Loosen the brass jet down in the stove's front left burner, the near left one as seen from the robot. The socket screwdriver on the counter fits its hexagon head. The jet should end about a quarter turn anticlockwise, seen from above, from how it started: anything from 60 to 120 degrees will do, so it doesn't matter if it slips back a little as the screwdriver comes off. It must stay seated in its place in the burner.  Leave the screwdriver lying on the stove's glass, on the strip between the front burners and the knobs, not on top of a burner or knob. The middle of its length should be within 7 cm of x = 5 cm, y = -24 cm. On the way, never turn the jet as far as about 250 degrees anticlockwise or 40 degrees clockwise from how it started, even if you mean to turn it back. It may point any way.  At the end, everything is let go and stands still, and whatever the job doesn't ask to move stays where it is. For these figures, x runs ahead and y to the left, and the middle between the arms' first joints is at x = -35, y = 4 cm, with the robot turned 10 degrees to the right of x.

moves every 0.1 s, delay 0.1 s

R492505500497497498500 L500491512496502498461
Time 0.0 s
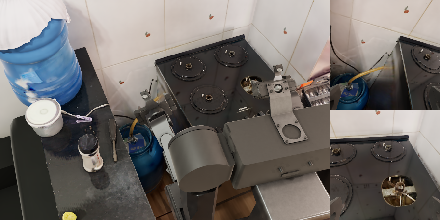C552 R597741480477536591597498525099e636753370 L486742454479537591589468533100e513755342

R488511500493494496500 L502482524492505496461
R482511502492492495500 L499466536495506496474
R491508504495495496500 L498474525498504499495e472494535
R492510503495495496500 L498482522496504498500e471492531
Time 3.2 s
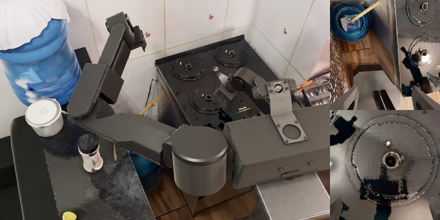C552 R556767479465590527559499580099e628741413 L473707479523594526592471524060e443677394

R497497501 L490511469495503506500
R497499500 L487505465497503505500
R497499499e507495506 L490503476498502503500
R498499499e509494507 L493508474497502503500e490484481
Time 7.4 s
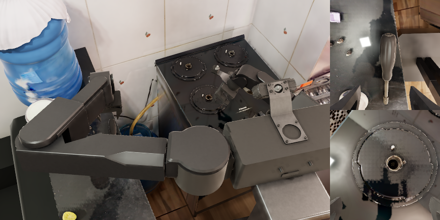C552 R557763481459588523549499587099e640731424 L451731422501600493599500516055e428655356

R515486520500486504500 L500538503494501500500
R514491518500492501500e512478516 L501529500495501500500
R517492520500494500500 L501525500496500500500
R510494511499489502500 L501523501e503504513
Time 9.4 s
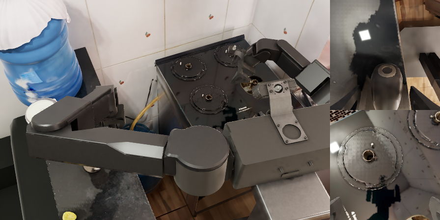C552 R568751496446584508512499599099e648710439 L451749422501599485599501515055e430660367

hold
hold
hold
hold
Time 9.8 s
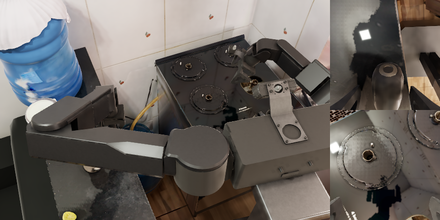C552 R569751496446584507512499599099e647710439 L451749422501599485599501515055e430660367

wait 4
L501497500
L502494500
L502495500
L502498499
L502500498
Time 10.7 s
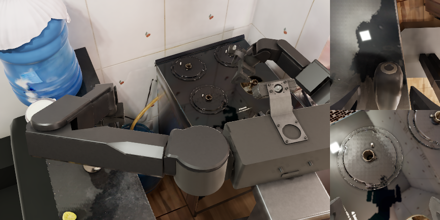C552 R569751496446584507512499599099e647710439 L451748423501599486599501516055e430659367

L502499498
hold
hold
hold
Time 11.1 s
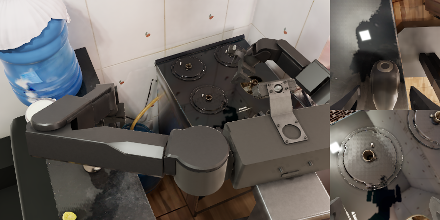C552 R569751496446584507512499599099e647710439 L452748423501599486599501515055e430659367

hold
L500500500500500500460
L499500500500500500460
L499500500500500500460
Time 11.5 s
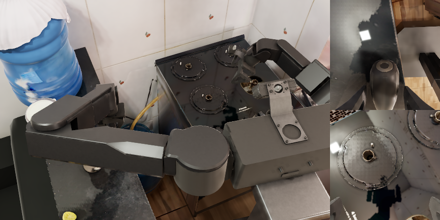C552 R569751496446584507512499599099e647710439 L452748423501599486599501515041e430659367

L499500500500500500476
L499501500500500500476
L499501500500500500476
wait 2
L500493499
L500485499
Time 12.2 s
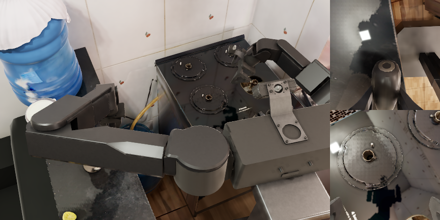C552 R569751496446584507512499599099e647710439 L452748423501599486599501515026e430659367

L505469502
L511457505
L512468507504501500490
L507486505503501500490
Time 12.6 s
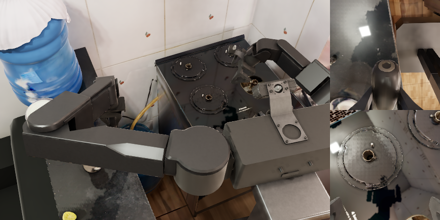C552 R569751496446584507512499599099e647710439 L454737422501599484599501516026e430656365

L501499499
hold
hold
L505487482507503497490
L511475465514506495490
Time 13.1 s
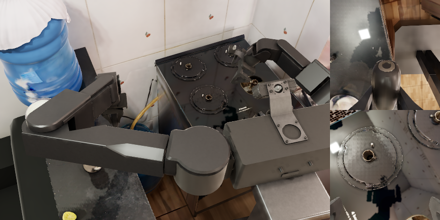C552 R569751496446584507512499599099e647710439 L455735423501599486599501515026e430655364

L513466452518507493490
L518465455518509493490
L522468463518509494490
L522471470518508494490
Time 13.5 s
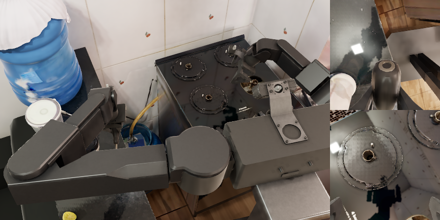C552 R569751496446584507512499599099e647710439 L459724406511599508599489505026e429653333

L526479486517509494490
L529485500517510494490
L531494515514511494490
L529500522511509494490
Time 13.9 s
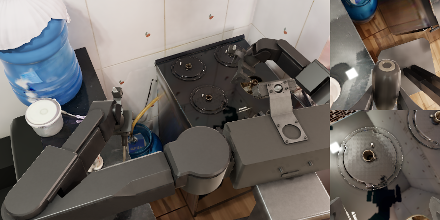C552 R569751496446584507512499599099e647710439 L469717402521593530598482489026e432654317

L526505523508508495490
L528507526507509496490
L527509526507508496490
L527511526506508496490
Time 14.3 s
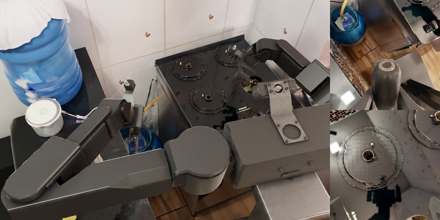C552 R569751496446584507512499599099e647710439 L479717412530585542595478476026e430654325

L517510516503505497490
L517509518504505498490
L520510523507506497490
L527512528507509496490
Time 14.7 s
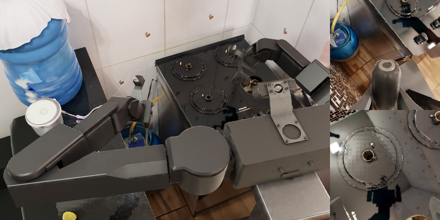C552 R569751496446584507512499599099e647710439 L485718419536580547592477469026e428653335

L519510517503506498490e499510529
L516510518503504498490e500513526
L521507525508505496490
L527508531509508496490
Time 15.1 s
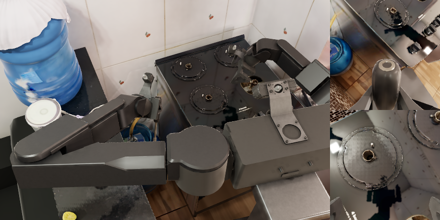C552 R569751496446584507512499599099e647710439 L494721429544573552588476459025e428657348

L520508520505506497490
L516509520505505497490
L520508525507506496490
L527511530508507496490
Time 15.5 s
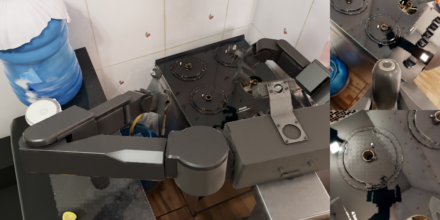C552 R569751496446584507512499599099e647710439 L501723438552565556583477449025e429660359

L521508520505505497490
L517508519504504497490
L520507525507505496490
L527510531509507496490
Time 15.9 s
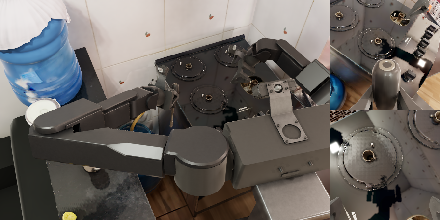C552 R569751496446584507512499599099e647710439 L509724446559557558578479441025e431664369

L522508521505506497490e509520524
L517508521505504498490e509520520
L520507526508505496490
L528509531508507495490
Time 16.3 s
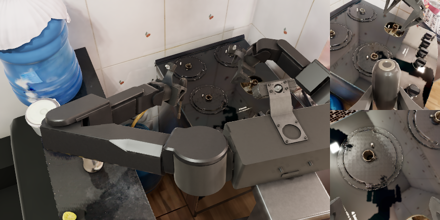C552 R569751496446584507512499599099e647710439 L516726455566548558572482433025e434670379

L522507522505505497490
L517509522505503497490
L520508525508505496490
L528511531508506496490
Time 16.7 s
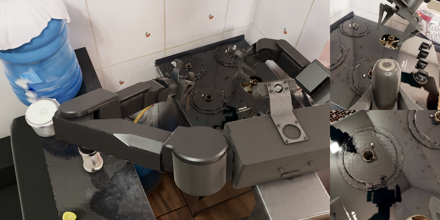C552 R569751496446584507512499599099e647710439 L523727463572540557567485427025e438674387

L522507521505504497490e517519521
L518507522506503497490e517519518
L519508525508505495490
L526511530507506496490
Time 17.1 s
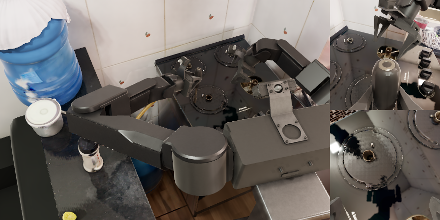C552 R569751496446584507512499599099e647710439 L532730472578529555560492420025e446680397

L523508523505504497490
L515507519504502497490
L511507516504502497490
L513508517504502498490
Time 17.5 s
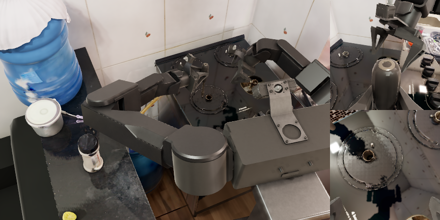C552 R569751496446584507512499599099e647710439 L538731480583521552554496416025e453684405

L516505513503503498490
L513505510502502498490
L510504509502501498490e511511506
L510504507502501499490e510511505
